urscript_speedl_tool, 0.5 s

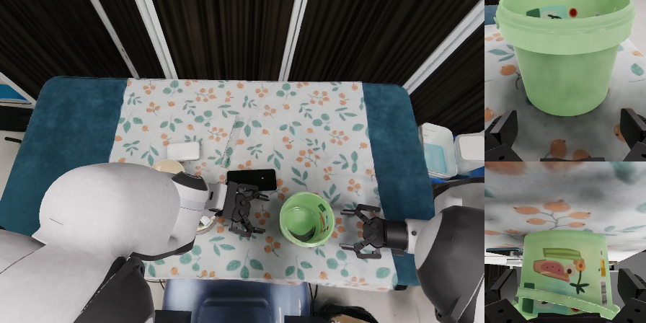R 294 768 93, -90 41 16, -17 1 -99, 85. L 71 769 133, 90 42 -15, -17 1 -98, 85. Camera 828, 1 93 36, 100 -1 0

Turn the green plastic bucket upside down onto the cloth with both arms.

speedl(in_tool([-0.002, 0.000, 0.006, 0.00, 0.00, 0.00]), a=5) # right
rq_move(0) # right
speedl(in_tool([0.000, -0.002, 0.005, 0.00, 0.00, 0.00]), a=5) # left
rq_move(0) # left
